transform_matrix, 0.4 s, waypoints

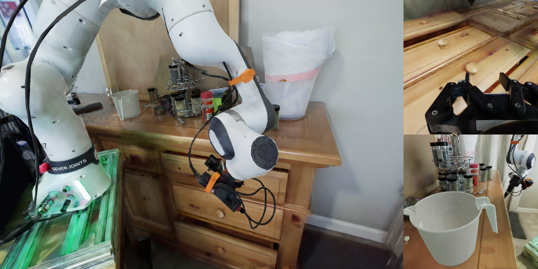R 424 -50 -118, -5 73 -68, -56 55 63, 65. Camera 216 -591 348, 26 85 -45, 94 -33 -9
matrix: -0.830 -0.556 -0.046 0.424 -0.405 0.545 0.734 -0.050 -0.383 0.628 -0.678 -0.118; gripper: 0.065

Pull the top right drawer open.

matrix: -0.816 -0.577 -0.030 0.439 -0.404 0.534 0.743 -0.053 -0.412 0.619 -0.669 -0.141; gripper: 0.066
